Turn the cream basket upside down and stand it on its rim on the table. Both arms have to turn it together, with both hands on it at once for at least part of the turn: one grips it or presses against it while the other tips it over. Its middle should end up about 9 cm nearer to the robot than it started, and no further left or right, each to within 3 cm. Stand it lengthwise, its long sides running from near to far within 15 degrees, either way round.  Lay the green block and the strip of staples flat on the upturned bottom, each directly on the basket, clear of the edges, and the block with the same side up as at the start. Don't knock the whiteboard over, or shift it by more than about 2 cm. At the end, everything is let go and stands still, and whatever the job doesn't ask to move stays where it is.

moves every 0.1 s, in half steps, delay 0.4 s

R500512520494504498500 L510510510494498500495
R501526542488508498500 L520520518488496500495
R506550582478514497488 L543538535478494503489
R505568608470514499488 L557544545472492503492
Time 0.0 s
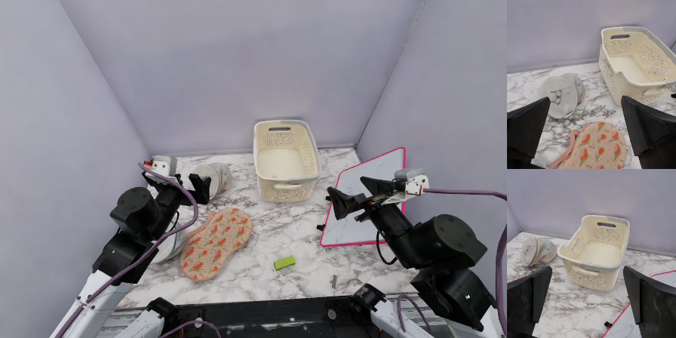C549 R554600322468489594594502533092 L454610340524504597597490476092

R505576622466514501483 L565544552466488503486
R503572624466510503491 L561542551466484503491
R503562620470508507485 L557536545466482501485
R505542618474508509491 L555532545468480501491
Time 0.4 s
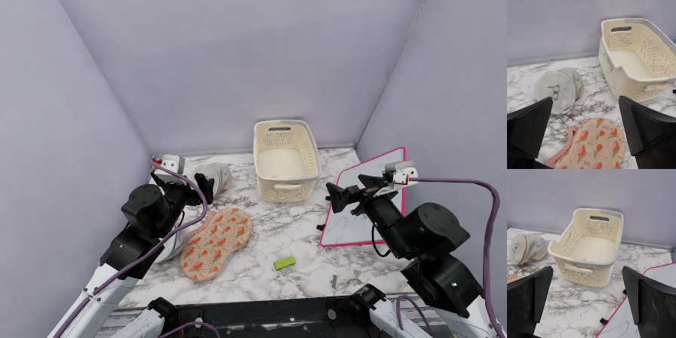C549 R556605330475498597597501525085 L458615342524512596597491477084

R507522620480510508485 L557538547466480501485
R505504622486510508491 L559544547464480503491
R505512626484510508488 L561548545462480505488
R507526628480510506494 L561548545462480505494
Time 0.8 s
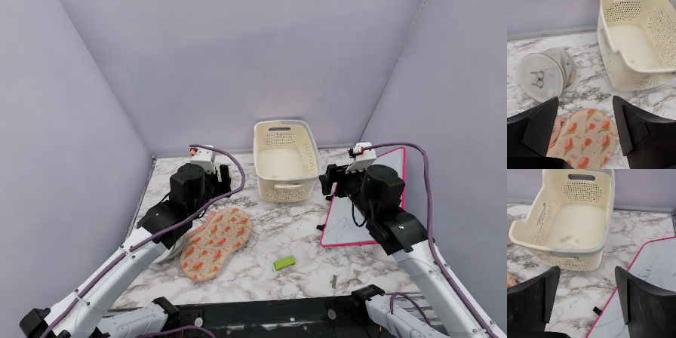C549 R559627351485527595599502515068 L470626351519533593598492483068

R507534628476512505500 L559548543462480505500
R507538626474514503500 L557552539462480505500
R509536614476516501500 L551552531464482505500
R512534604476518501500 L547550523466484505500
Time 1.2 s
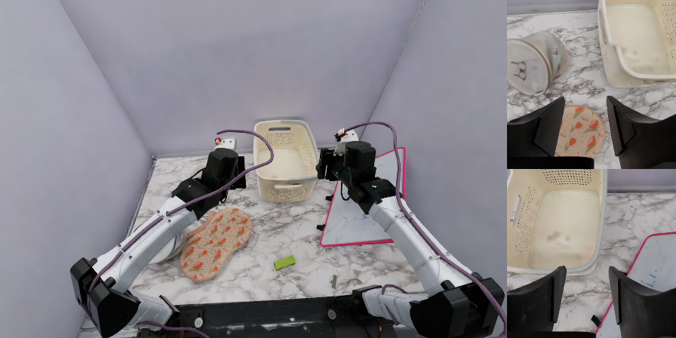C549 R560637370491543590600505508054 L481635360511550586599492492053

R515512562486514500500 L526534505476488505500
R515490528494512500500 L508516492484492504500
R514474500500508500500 L496502480492496502500
R510458500506506502500 L496484486
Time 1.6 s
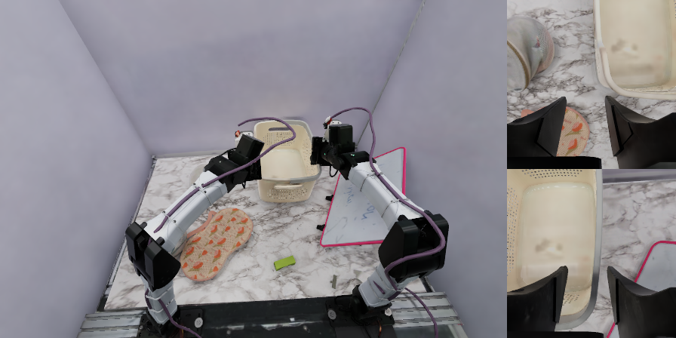C549 R560649391495557582600506502052 L492643369504564576600493500051

R506454504510504502500 L500480494
R506456506510504502500 L502480494
R506460506510504502500 L502480496
R506468504508504502500 L502480496
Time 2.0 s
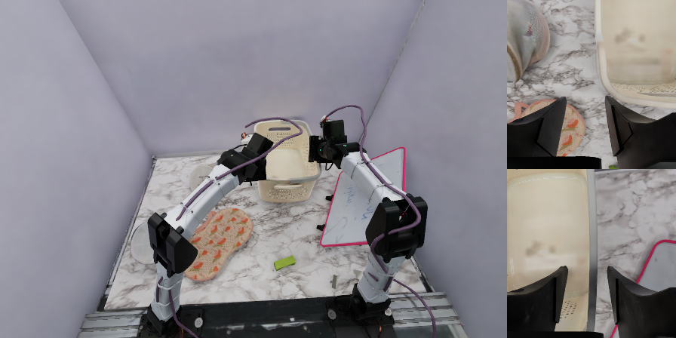C549 R562655396499565576600505498052 L494649370499571570600497504051

R504478500506502500500 L500482498
R502486498 L498486500
R500486498 L496488500
R498486498 L496488502
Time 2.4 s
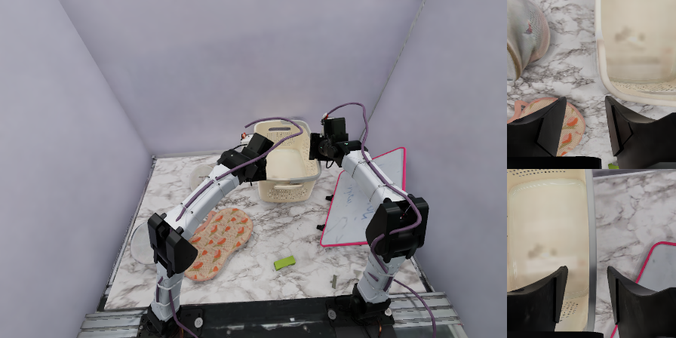C549 R562652396499563578600505497052 L494648369500572570600496505051

R498490498 L496492500
R498494498 L496492500
L498492500
L498496500
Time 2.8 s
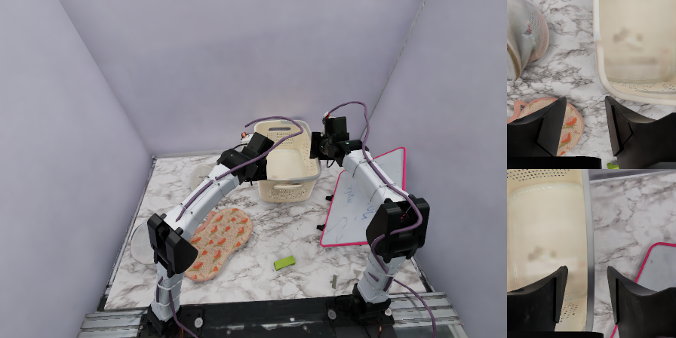C549 R563650397500562578600505495052 L495647369500571570600496504051

R498506502
R498506502
R498506502 L500504502
R498506502 L500504502
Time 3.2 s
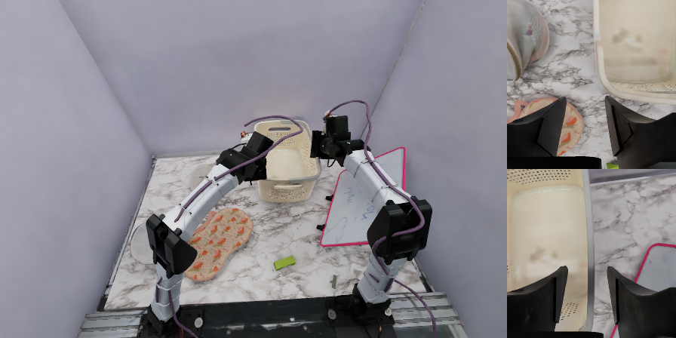C549 R563649396500561579600506496052 L495646369500571571600495505051

R500506502 L500504502
R500504502 L500504502
R500504502 L500504502
R500504502 L500504502
R500504502 L500504502
R498516510488498500500 L500504502
R498524520476496501500 L500504502
R497546534460496501495 L500504502
R497582536444494501495 L500504502
R500614516446494501500
R500626492452494501500 L500504502
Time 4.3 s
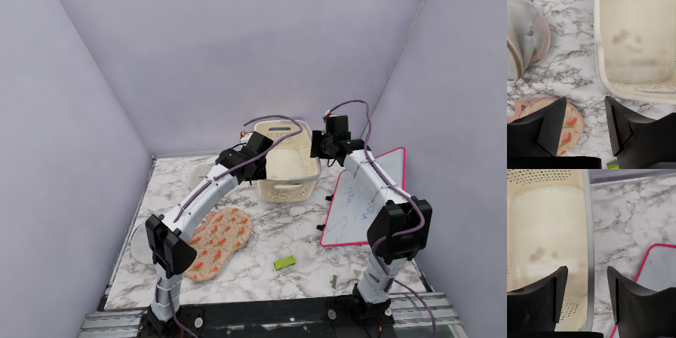C549 R563647397500561579600506496052 L494646369500571571600495505051

R501604470462494501500 L502504500
R497562478478496501500
R498548486484496500500 L502504500
R500548486484496500500
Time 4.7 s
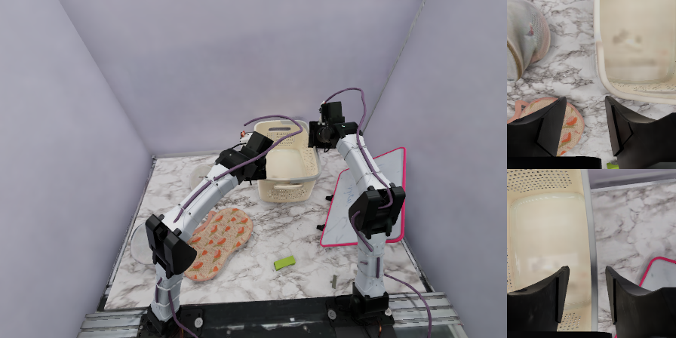C549 R562652408499570572600505495047 L494646369500571571600495505051

R500546486484496500500
R498546486484496500500
R500546486486498500500
R500546486486498500500 L500504500
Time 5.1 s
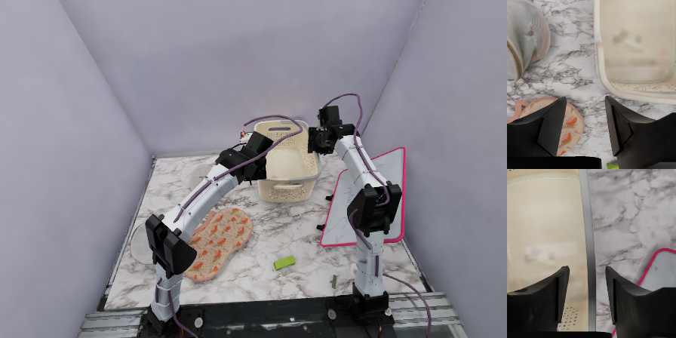C549 R562656406499574567600505496047 L494646369500571571600495505051

R500542488486498500460
R500522494492498500460
R500510498496498500464
R498506498498498500489
R498506498498500500490
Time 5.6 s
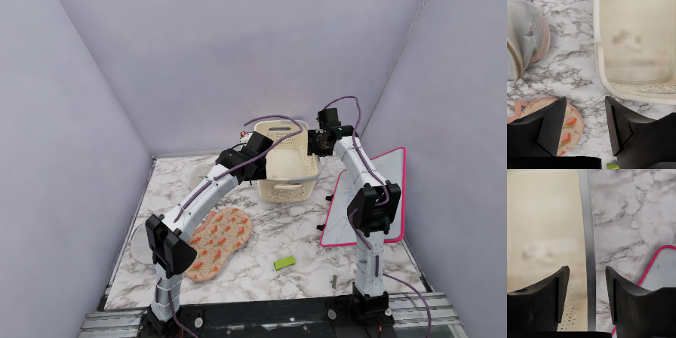C549 R562660405498577564600505496042 L494646369500570571600495505051

R498506498498500500490
R498504498
R498506500
R500506498
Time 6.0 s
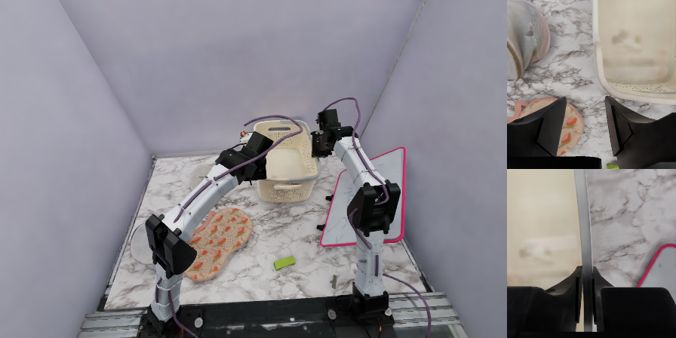C549 R562661404498578563600506497012 L494646369500570571600495505051

R498504500
R500504500
R500504498
R498504482
R495504466498498500490
R490502436
R492502406496496500490
R487500378492494498490
R483498364490492498490
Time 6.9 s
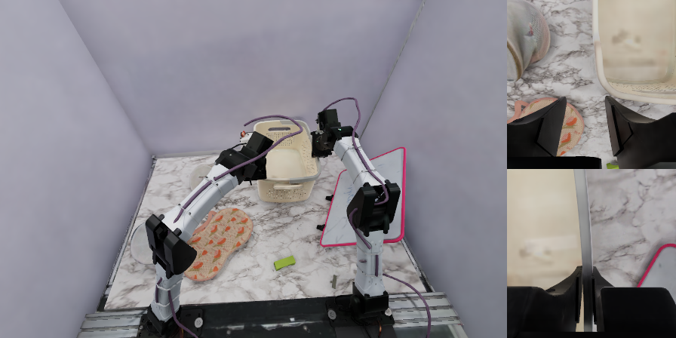C549 R562661404498577564600506497012 L494646369500570571600495505051

R477496367490490498490
R473494369492490498490
R475492385494490498490
R480490396496490498490
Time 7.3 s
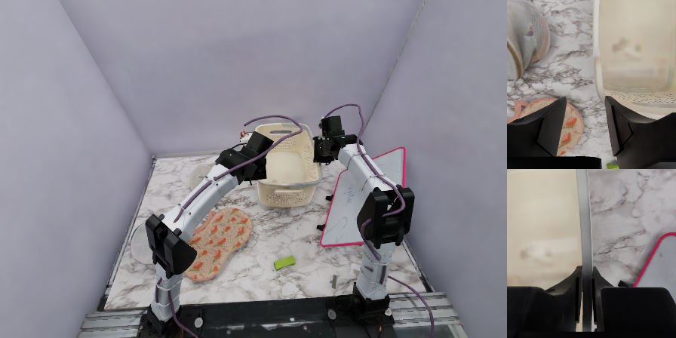C549 R563661395497576565600507496012 L494646369500570571600495505051

R484490420498492498490
R486488436500494498490
R491488454
R491488466
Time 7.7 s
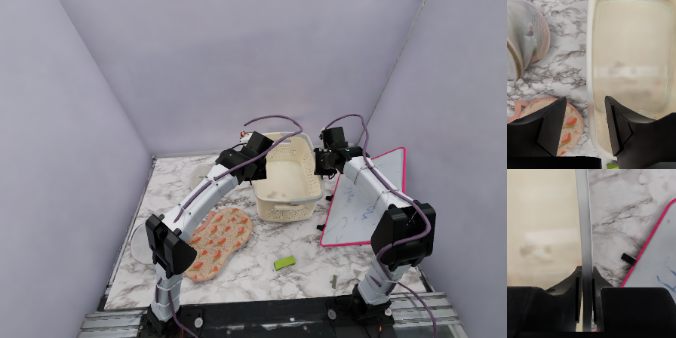C549 R560661379496578563600507499012 L494646369500570571600495505051

R493488472
R493488474
R493488474502496498536
R493488474502496498536
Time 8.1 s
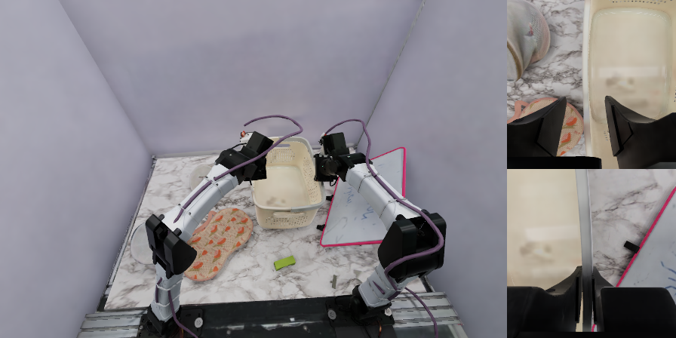C549 R559662373495578562600507500012 L494646369500570571600495505051

R493486478502496498532
R500474498508500500500
R504472510510502502500
R504478514508502502500
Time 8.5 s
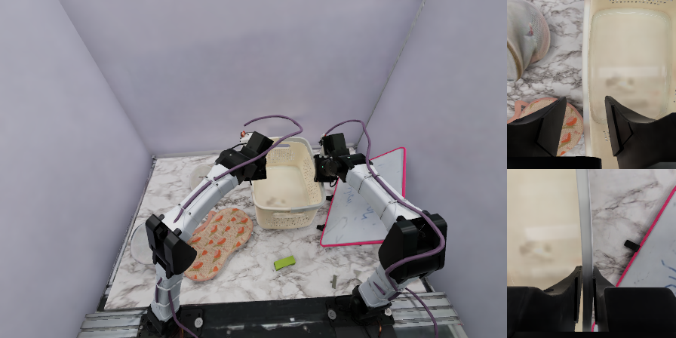C549 R559662371494579561600506501029 L494646369500570571600495505051

R504486514506502502500
R504490514506502502500
R502490514506502502500
R500490514
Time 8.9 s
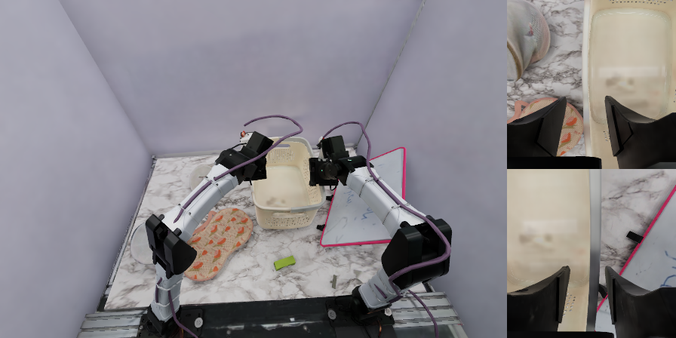C549 R557661368493580560600505504046 L494646369500570571600495505051

R500492512
R500494518500500500500
R501496526494500500500
R501502542486500500500
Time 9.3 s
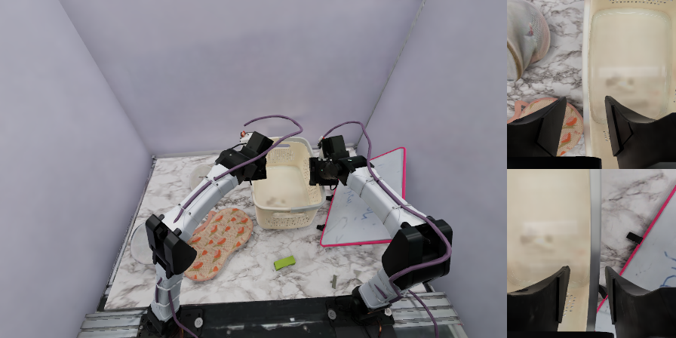C549 R557661368493579560600506504046 L494646369500570571600495505051

R503524546472498499500
R503546544460498497500
R503552536456496497500
R501550530454494497500
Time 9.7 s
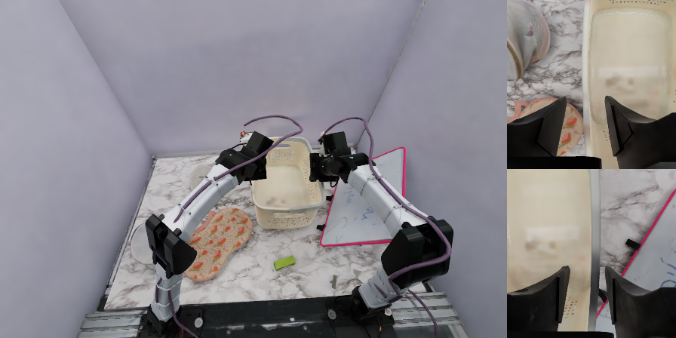C549 R557656372493576564600506503046 L494646369500570571600495505051

R503546524454494497500
R502542502460494497500
R503544478466496497500
R503546456468496497500
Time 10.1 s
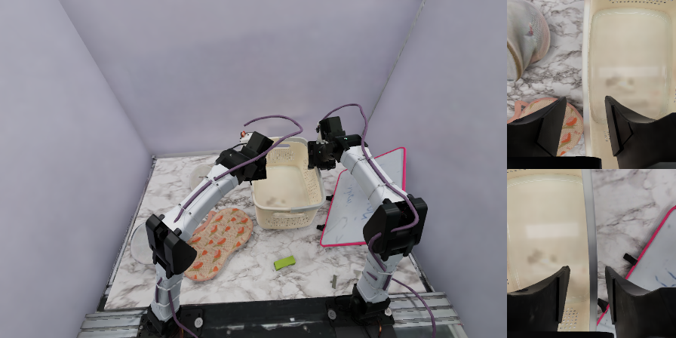C549 R558656384494581558600506502046 L494646369500571571600495505051

R499532462476498499500
R497526474484498500500
R498526480486498500500
R498528484488498500500
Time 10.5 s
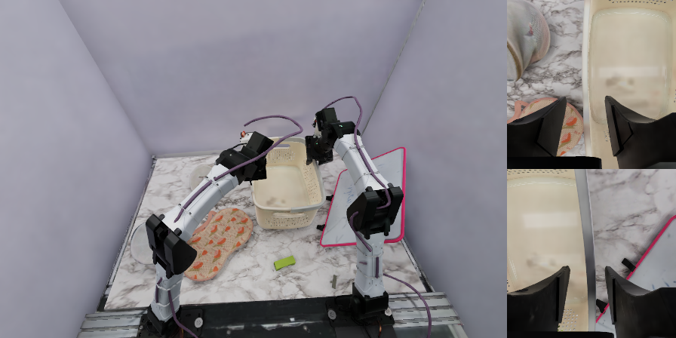C549 R558658390494587549600506503046 L494646369500571571600495505051

R498526488488498500500
R500524492490498498500
R500522494492500498500
R500510498
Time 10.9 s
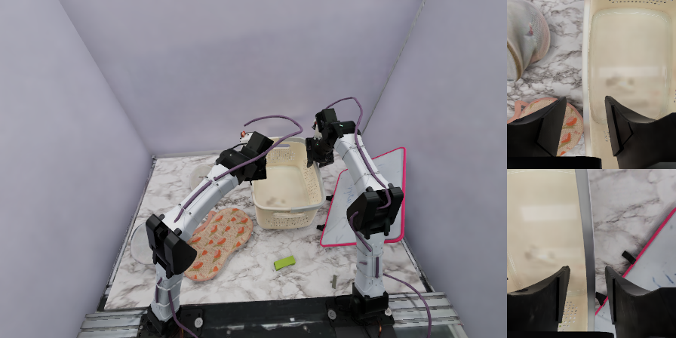C549 R558659387493589545600506503046 L494646369500571571600495505051

R500496502
R500492502
R500492502
R500492502
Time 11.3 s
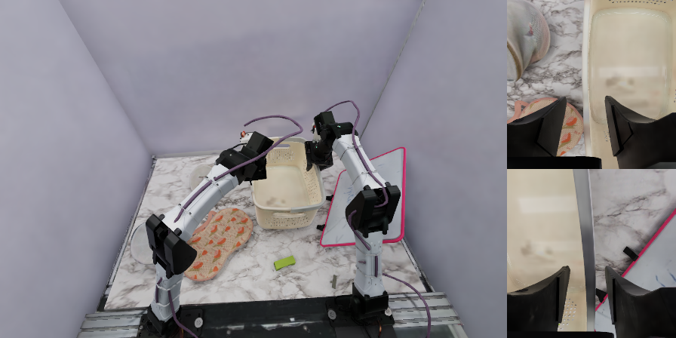C549 R558662386493591540600506503046 L494646369500571571600495505051

R502494502
R502494502
R500494502
R500494502
R500494502
R500494502
R500494502
R500494502
R500494502
R500494502
R498494498 L498518504
R500494494 L498538508498500500500
R500494488 L498566520492500500500
R502494482 L503570532488502496500
R502490482 L507568544484502490495
R502484490 L507578546476502491495
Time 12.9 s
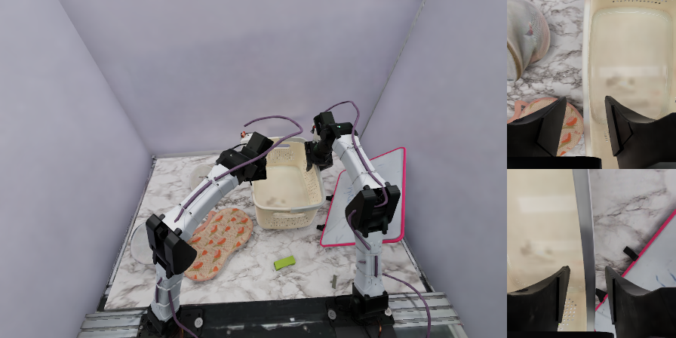C549 R558663386493591540600506503046 L494648369499571570600496505051

R500482496506500502500 L511564538472504491500
R500488498 L515542526470506489500
R500492496 L512518506478506491500
R500492496 L506506492484506492500
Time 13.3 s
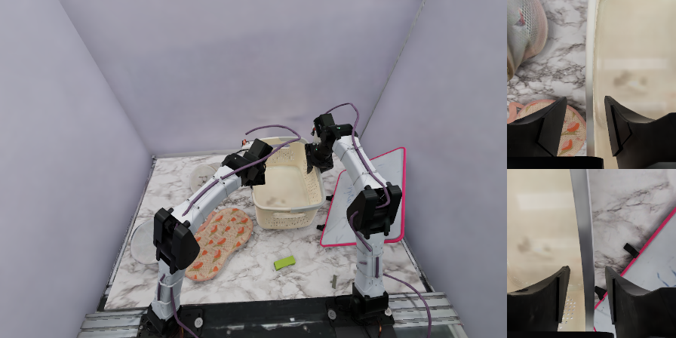C549 R558663384494592539600506503046 L493661372497577564600499506049

R500492496 L500498482490506496500
R500492498 L502488488494504496500
R500496500 L502488492496504496500
L502486492498504496500
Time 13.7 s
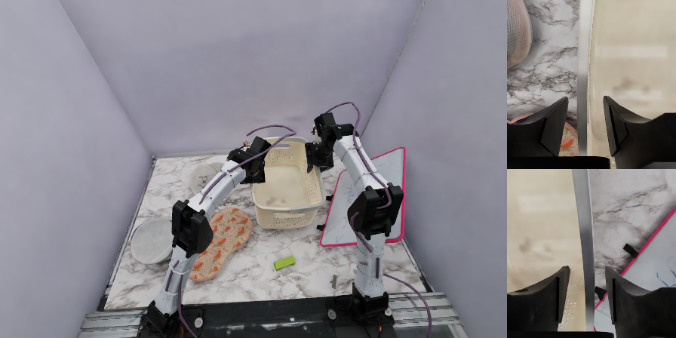C549 R558663384493592540600506503046 L494671378499584554600497507047

R500504500 L502486496498504496500
R500504500 L502486498
R500506500500500500460 L502486498500502496460
R500504500500500500460 L500488500500502496460
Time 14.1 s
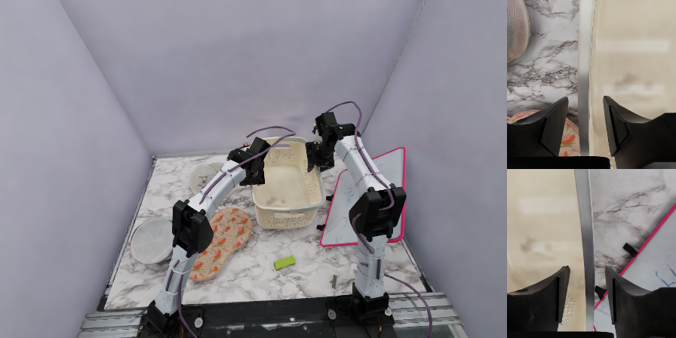C549 R558661383493591541600506503046 L494672377499585552600497506047

R500504500500500500465 L500494500500502498465
R498500500500500500490 L498494500500500498489
R500500500500502500489 L498494500502500500489
R500500500500502500489 L500494500502500500489
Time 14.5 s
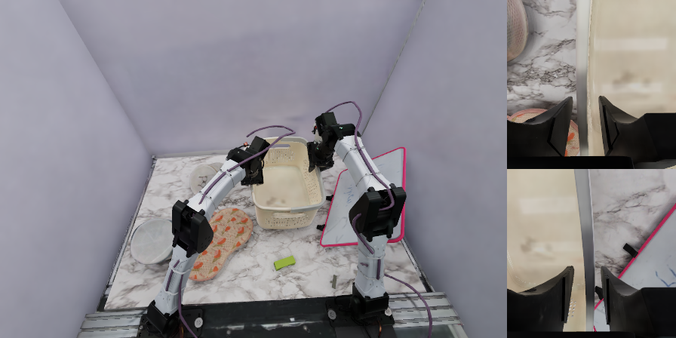C549 R559661384493591541600506503024 L495671376501586551600496505023

L498494500
L498494500
L498494500
L498494500
L498496500
L500494500
R498484498502500500490 L500480500504498500490
R500470498506500500490 L500466500508498500490
R500440498514500502490 L500438500516498502490
R500410496522500501490 L498408502524498501490
R500382500536498501490 L494380510538496501490
R500354504550498503490 L494356518552494503490
R500350514560496503490 L495354528562494503490
R498374518560494501490 L505366538566494500490
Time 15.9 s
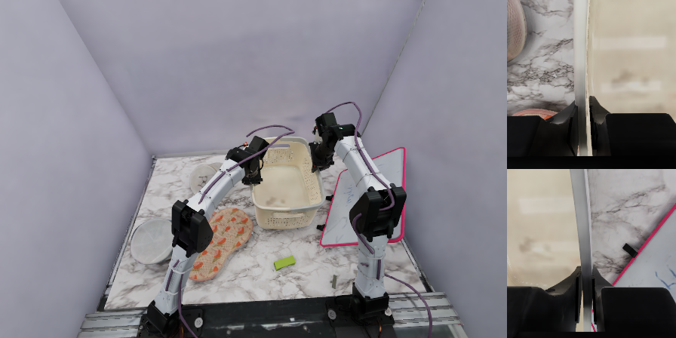C549 R559662383493591541600506503012 L495671376502586551600495504011

R499422528552494497500 L513380554570496494490
R497456544548494495500 L518386566572494492490
R497468554550492495500 L518390572576494490490
R500500500500500500500 L500500500500500500490
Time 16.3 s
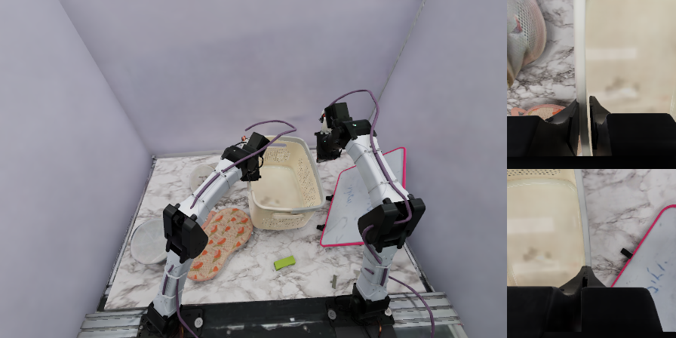C549 R559642383491580560600509504000 L492659375498579561600500504012

R500500500500500500500 L500500500500500500490
R500496496 L500498496
R500512504 L510500504
R500516504 L512498506
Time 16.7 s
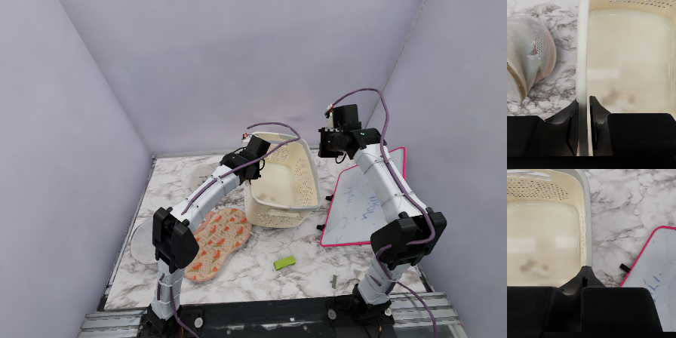C549 R559637384490568573599509505000 L492655378496567574600504502012

R500516504 L512498506
R500520504494498496514 L518506508500500494490
R500524504492498496507 L526512511500500492490
R500530502488498494512 L534528515498500488490
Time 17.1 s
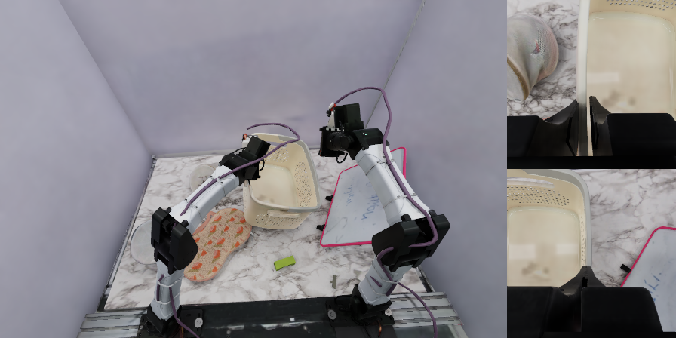C549 R559635383490567573599510505000 L491655377496568573600505502012

R500538502484498494500 L545542521498498486490
R500542504480498492513 L545556525496498482490
R500546506480498492509 L543564527496498482490
R498540508480498492515 L535564525498500482490
R500538504480498492509 L529562523498500482490
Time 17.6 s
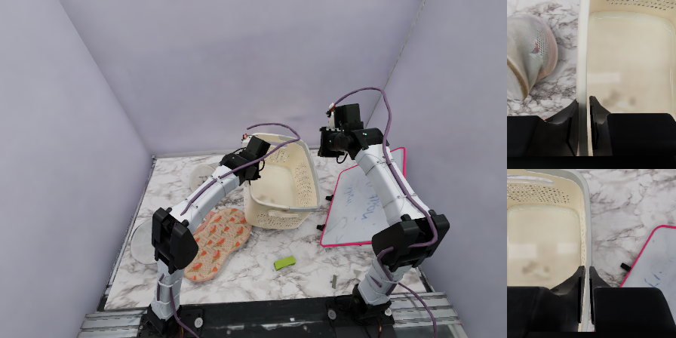C549 R559636383490568573599510505007 L491655377496568573600505502012

R500534504482498492515 L522554519498500486490
R500536504482498492509 L520540518500500488490
R500540502480498492515 L518530516502500492490
R500538504480498492509 L518528514502500492490
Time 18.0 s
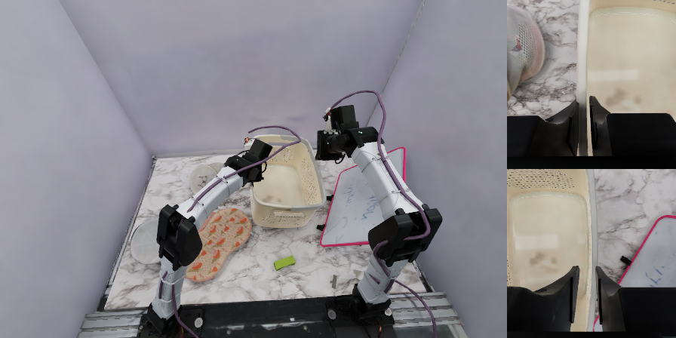C549 R559641382491575566600509504025 L495662379499570571600499503012

R500538502480498492515 L516524514
R500540500480498492510 L516522512
R498540502482498492507 L514520512502500496535
R498542506484498492500 L514518512502500496535
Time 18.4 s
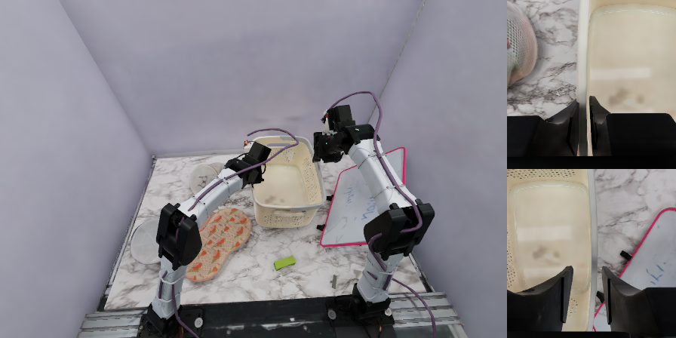C549 R559645382492579560600508503041 L495666380501571571600496503012

R498550510484498494500 L514518512500500496532
R496560512482496494500 L508522504
R496566516482496494500 L502526496490500502500
R496570518480496496500 L496516492484500502500
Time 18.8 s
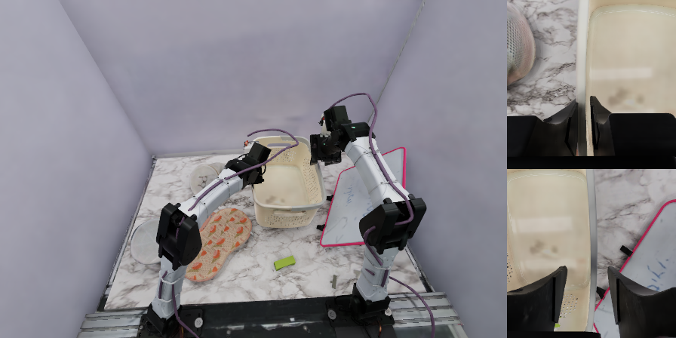C549 R559648382493584554600507503053 L496666380502570571600495503028

R496566516480496496500 L492504486476500501500
R496558516482496496500 L488494482468500499500
R496544510486496498500 L479494474462500501500
R498534508490496498500 L475502467456500501500
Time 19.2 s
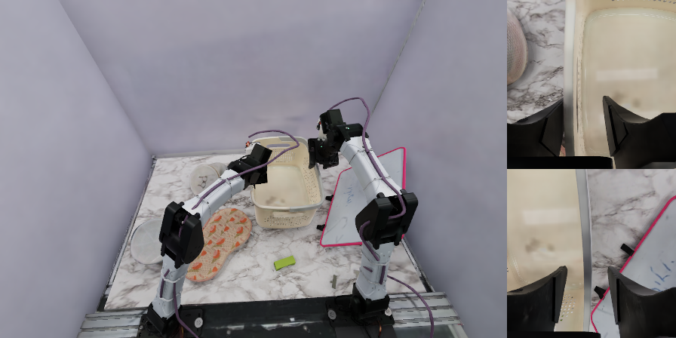C549 R559656383494587548600506502053 L498669382503571571600493503046

R498522504494496498500 L477508461462502505500
R498518504494496498500 L477512457470502507500
R498518504496496498500 L477510457478502509500
R498516504496496498500 L481500466486500506500
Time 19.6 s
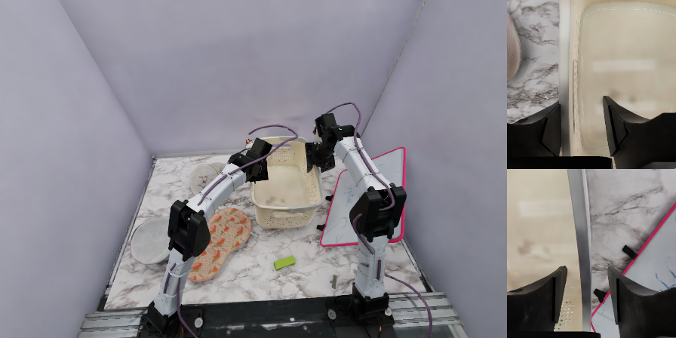C549 R559663384495590542600505502053 L499669383505577564599490503046

R498518504496496498500 L483494474490500504500
R498518504494496498500 L485492478492500504500
R498516504496496498500 L486490482494500504500
R498514504 L490488488
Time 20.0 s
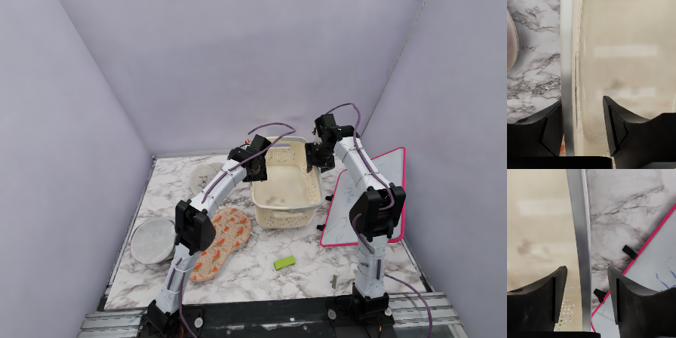C549 R559663384495591542600505502053 L498671381505583555600491504046

R500506500 L494484496
R500496498 L498482502
R500494498 L500482504
R498494498 L500486506
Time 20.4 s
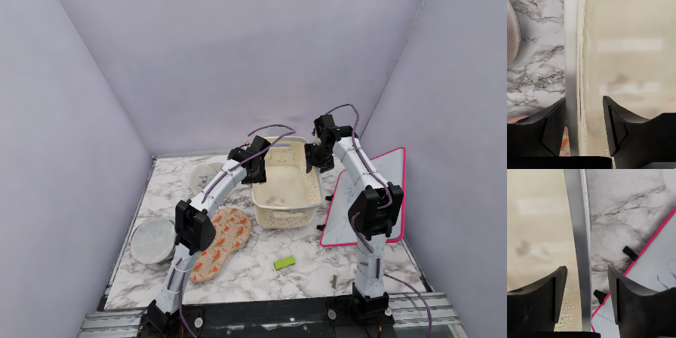C549 R559665385495591540600505502053 L496672378503586551600494504046

R500494498 L500492504
R500494500 L500492504
R498494500 L500492504
R500494500 L500492504
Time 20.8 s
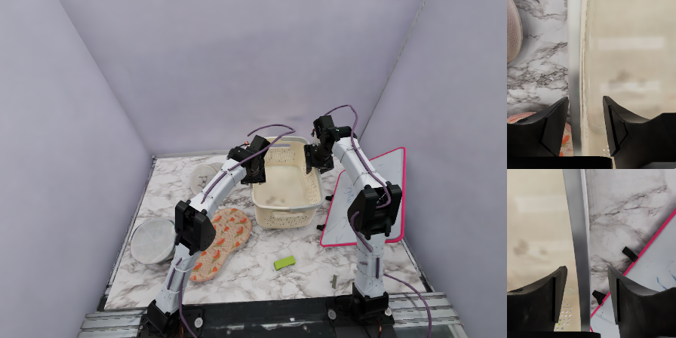C549 R559666385495592540600504503053 L496671378503586551600494504046

L500492504
L500492504
L500492504
L500492504
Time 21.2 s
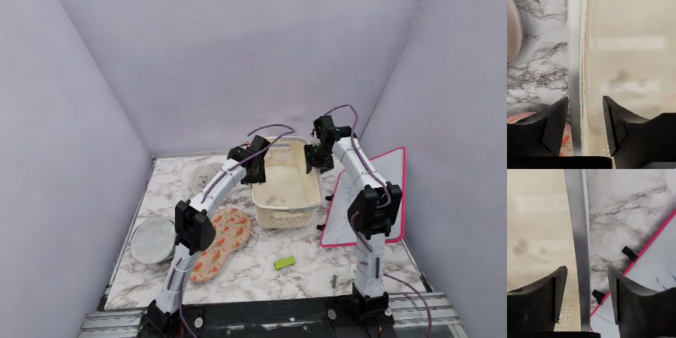C549 R559666385495592540600504503053 L496671378503586551600494504046

L500492502
L500492502
L500492502
L500496502
hold
L500506502
L500508500
L498508500
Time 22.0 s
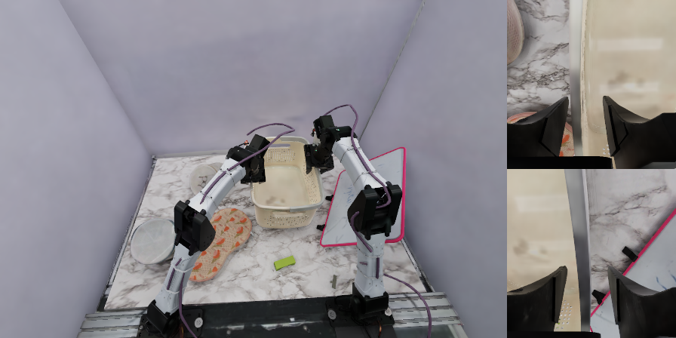C549 R559666385495592540600504503053 L496670378504586552600493504046

R498496498500502502490 L496510498498500502494
R498494498500502502490 L494512496496500502494
R496488496502504502477 L488514494496500504483
R496482494504504504484 L484518490494502506487
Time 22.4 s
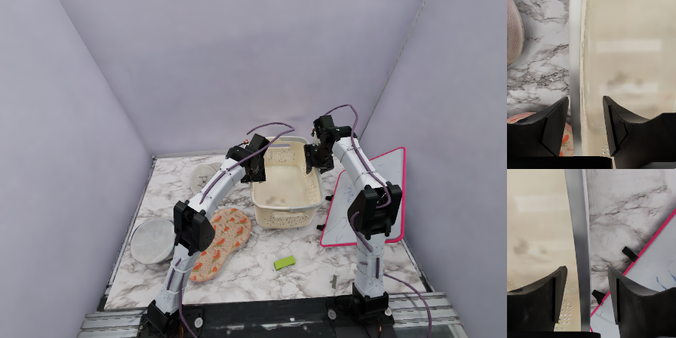C549 R559666385495592540600504503053 L496669378504585552600493504046

R496482494504504502460 L484518490494502506463
R496484494504504502471 L490510492496502506471
R496486494504504502481 L494506496498502504482
R500488496502504500491 L496506496498500504489
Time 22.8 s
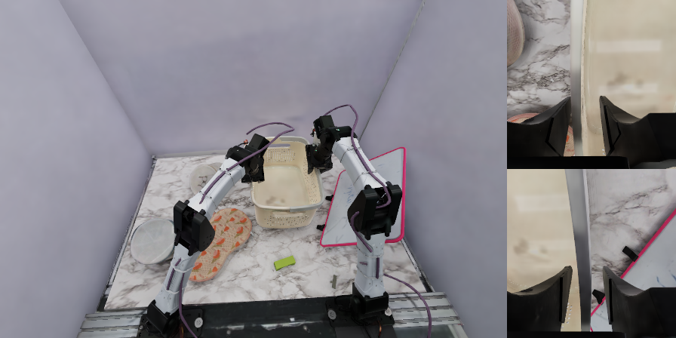C549 R559666385494592539600505503035 L496670378504585552600493504033

R500488496502504500490 L496506496498498502489
R500488496504504500490 L496504496498498502489
R500488496 L496504496
R500490496 L496504496
